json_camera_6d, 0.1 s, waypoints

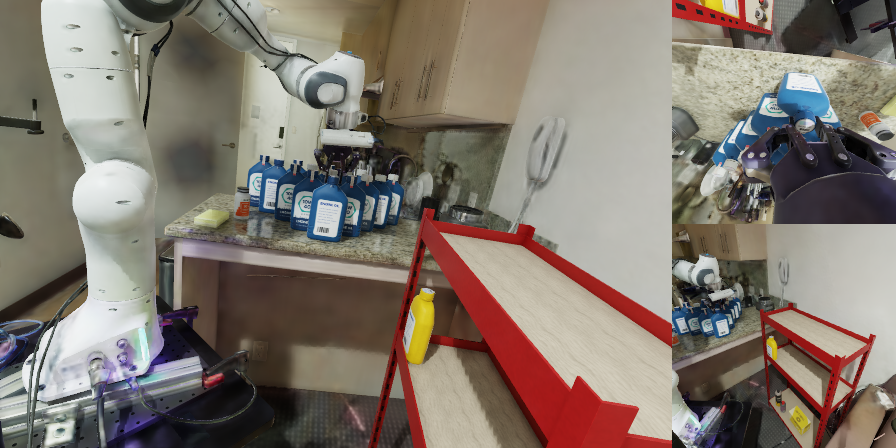R -8 -138 1010, -12 82 57, -99 -5 -14, 37. Camera 342, 15 -95 -27
{"arm": {"position": [-0.008, -0.138, 1.010], "rotation": [0.086, 0.578, -0.812, -0.989, -0.047, -0.139], "gripper": 0.037}}

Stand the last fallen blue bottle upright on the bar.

{"arm": {"position": [-0.010, -0.138, 1.009], "rotation": [0.086, 0.578, -0.811, -0.989, -0.049, -0.139], "gripper": 0.074}}
